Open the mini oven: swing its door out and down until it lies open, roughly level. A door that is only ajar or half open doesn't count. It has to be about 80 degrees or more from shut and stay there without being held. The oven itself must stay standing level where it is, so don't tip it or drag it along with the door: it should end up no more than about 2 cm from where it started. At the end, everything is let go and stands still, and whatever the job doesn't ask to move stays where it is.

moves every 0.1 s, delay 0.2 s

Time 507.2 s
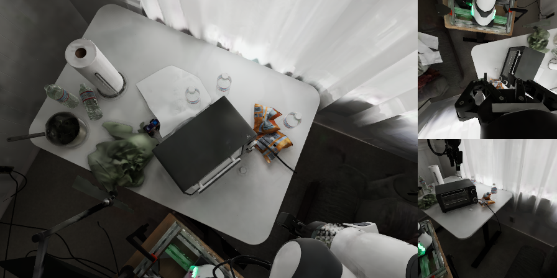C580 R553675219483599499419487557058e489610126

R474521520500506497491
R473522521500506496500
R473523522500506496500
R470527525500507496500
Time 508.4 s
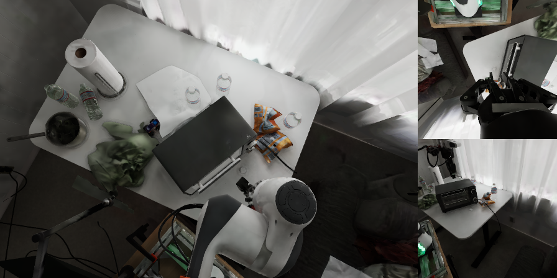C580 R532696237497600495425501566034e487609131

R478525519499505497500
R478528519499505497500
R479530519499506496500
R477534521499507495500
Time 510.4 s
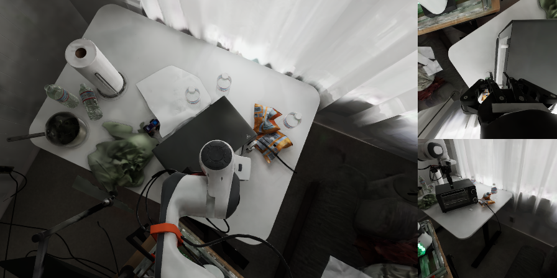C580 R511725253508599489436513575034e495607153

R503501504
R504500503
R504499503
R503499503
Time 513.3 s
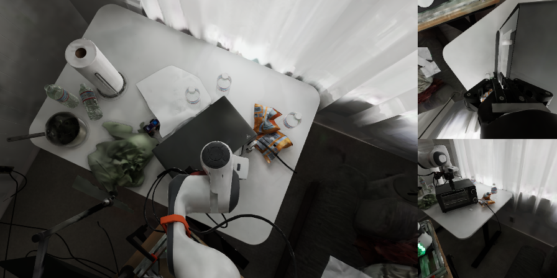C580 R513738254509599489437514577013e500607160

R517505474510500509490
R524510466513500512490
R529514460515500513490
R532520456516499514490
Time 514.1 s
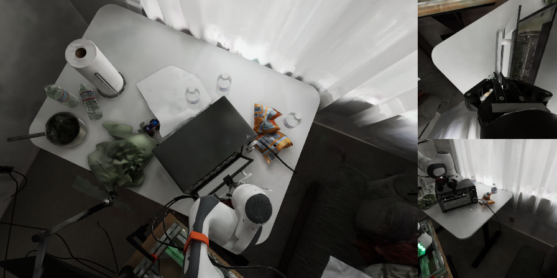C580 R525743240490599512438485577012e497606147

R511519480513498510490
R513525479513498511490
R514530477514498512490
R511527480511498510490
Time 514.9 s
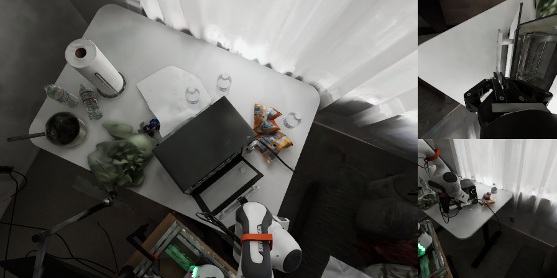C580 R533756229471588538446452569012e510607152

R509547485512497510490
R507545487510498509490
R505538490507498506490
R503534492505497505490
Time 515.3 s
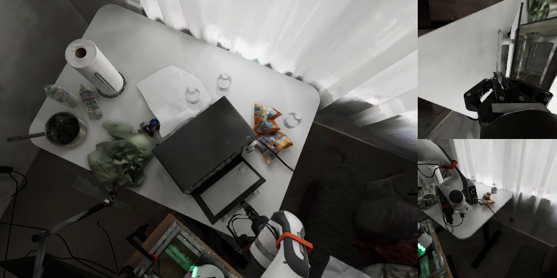C580 R536765225461577551452436560013e519610165

R502530494504497503490
R501526495504498503490
R500523496503498502490
R500521497503498502490
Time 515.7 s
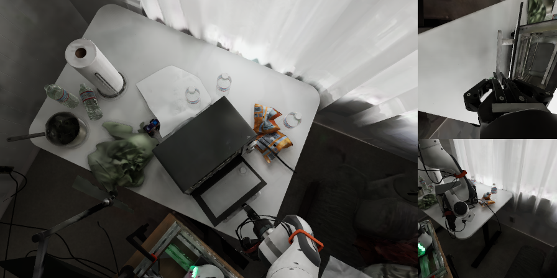C580 R537772224457572554456430556014e526615175

R500519497503498502490
R499518498503498502490
R499518498503498502490
R499516498503499501490
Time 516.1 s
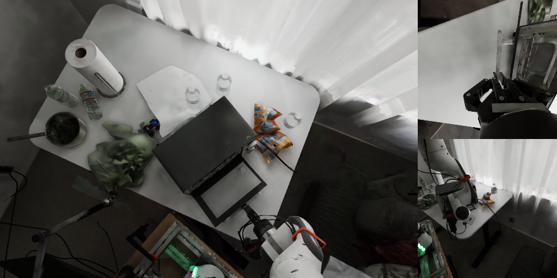C580 R538776223455569556457428555015e530618180

R499515498
R499513498
R499510499
R499509499
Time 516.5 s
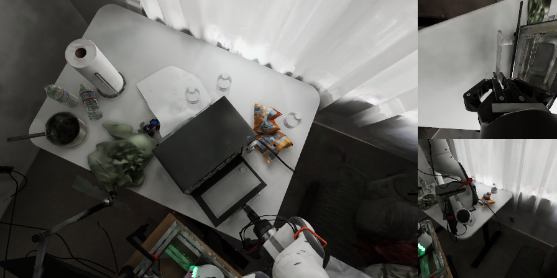C580 R538778223454568557458426553015e532621183

R499508499
R499508499
R499507499
R499507499
R499507499
R499507499
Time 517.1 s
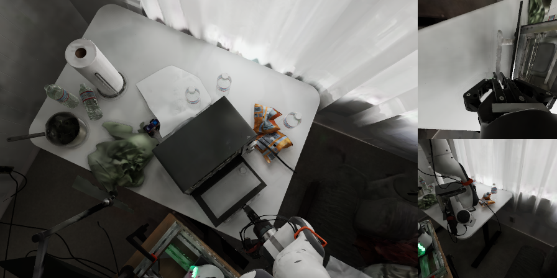C580 R538779223454568557458426553015e533621184

R499506498501498500514
R499505498501498500507
R503504493501499500507
R509500491
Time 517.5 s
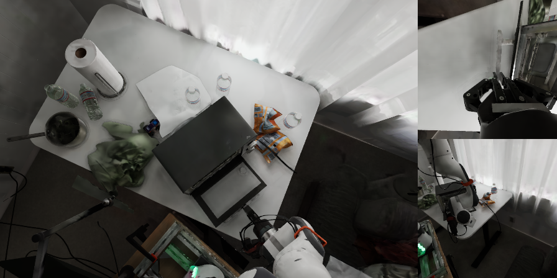C580 R538780223454568557458426553019e533622185

R517487488503499499508
R524475485504499499508
R526458484504500499540
R527445484504501500540
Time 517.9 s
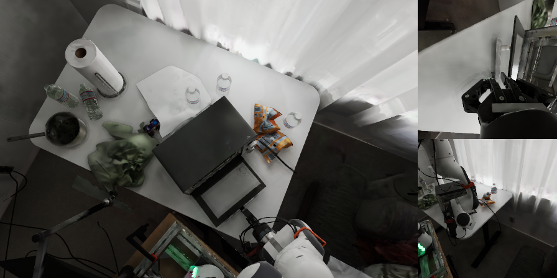C580 R538782218453569555457428554027e535623185

R521434490504502501540
R516429496505503501540
R509442502505503500535
R504458505504503500525
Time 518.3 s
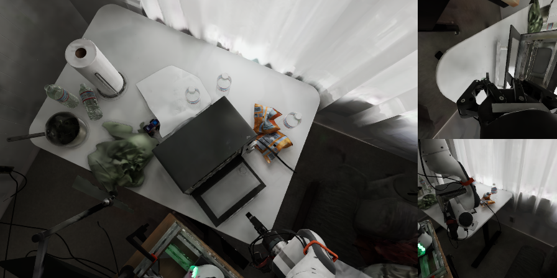C580 R545773211451569553456428554057e533618176

R501473505503503500516
R501483503501502500507
R502488502
R504489502
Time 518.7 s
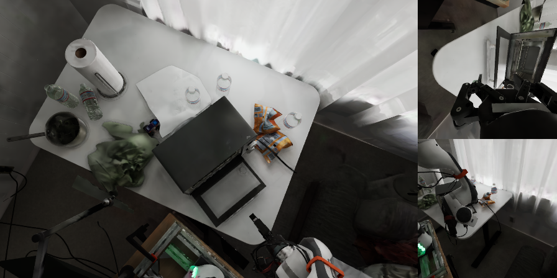C580 R546764211452567556457426552087e527612164

R505489503
R504491502
R502494501
R500498500
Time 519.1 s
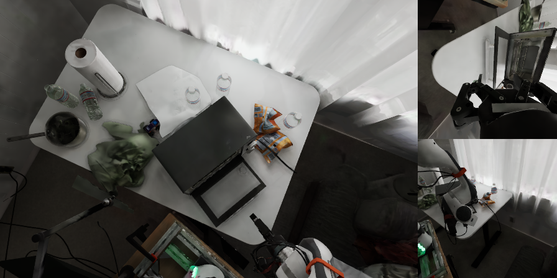C580 R546762211452568556457426552087e526611162

hold
R499502499
R500502499
R501502500
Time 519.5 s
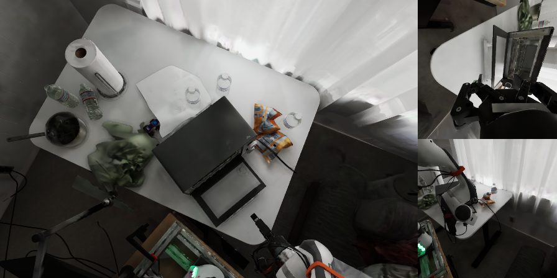C580 R547760212453567557457426552087e525610160

R501502500
R501502500
R501502500
R501502500
R501502500
R501502500
R501502500
R501502500
R501502500
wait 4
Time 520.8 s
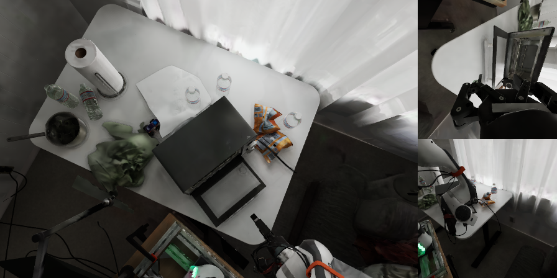C580 R547761211453567557458426553087e525610160

hold
hold
hold
hold
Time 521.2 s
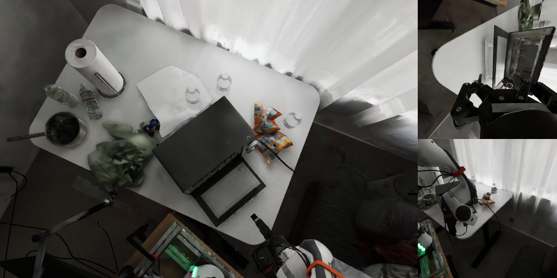C580 R547761211453568557458426553087e525610161

hold
hold
hold
hold
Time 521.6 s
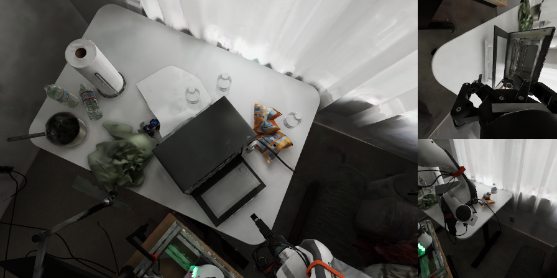C580 R547761211453568557457426553087e525610161

hold
hold
hold
hold
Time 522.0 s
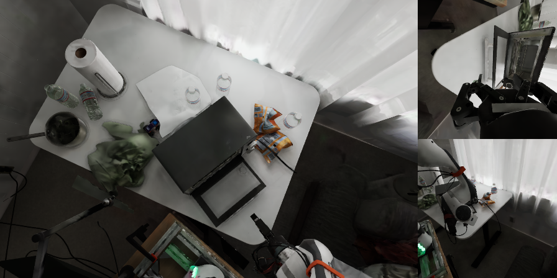C580 R547761211453568557457426552087e525610161

done
